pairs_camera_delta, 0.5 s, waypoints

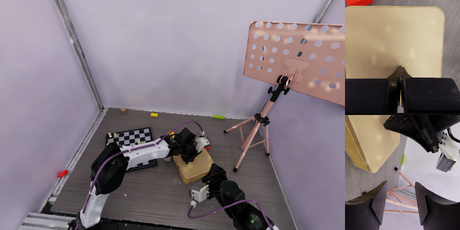R 178 247 697, -33 -33 89, -12 -92 -38, 50. L 106 230 822, 61 38 69, 36 65 -67, 0. Camera 828, 3 -71 -71

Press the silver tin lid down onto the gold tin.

R: position x=+0 y=+0 z=+0 rotation rx=-0.3 ry=+0.4 rz=-0.1 grip=-1 | L: position x=-1 y=+5 z=+14 rotation rx=+1.3 ry=+0.2 rz=-1.7
